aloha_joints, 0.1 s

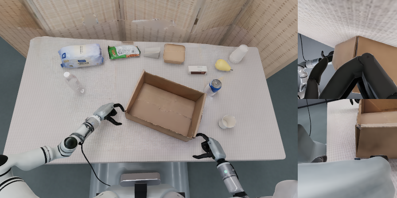R joints 6 -82 -13 -87 -84 75 19, 226 -273 48, 9 88 -47, 97 -18 -14, 94, tips -4 81 137, -10 160 141, -18 80 87, -32 84 75, -49 86 65. L joints -29 -89 -30 -95 35 25 30, 368 110 55, -16 -91 -39, 97 -8 -22, 69, tips 22 83 131, 41 140 145, 31 82 79, 47 86 69, 60 82 57. Camera 148 4 969, 33 -4 -94, 2 -100 4
[-0.499, -1.556, -0.524, -1.654, 0.616, 0.432, 0.522, 0.67, 0.022, 0.083, 0.131, 0.041, 0.140, 0.145, 0.031, 0.082, 0.079, 0.047, 0.086, 0.069, 0.060, 0.082, 0.057, 0.101, -1.435, -0.223, -1.523, -1.474, 1.300, 0.331, 0.93, -0.004, 0.081, 0.137, -0.010, 0.160, 0.141, -0.018, 0.080, 0.087, -0.032, 0.084, 0.075, -0.049, 0.086, 0.065]

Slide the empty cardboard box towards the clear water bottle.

[-0.497, -1.565, -0.520, -1.653, 0.623, 0.442, 0.526, 0.75, 0.022, 0.083, 0.131, 0.041, 0.139, 0.145, 0.031, 0.082, 0.079, 0.047, 0.086, 0.069, 0.060, 0.082, 0.057, 0.101, -1.434, -0.223, -1.523, -1.474, 1.300, 0.331, 1.00, -0.004, 0.081, 0.137, -0.010, 0.160, 0.142, -0.018, 0.080, 0.087, -0.032, 0.084, 0.075, -0.049, 0.086, 0.065]
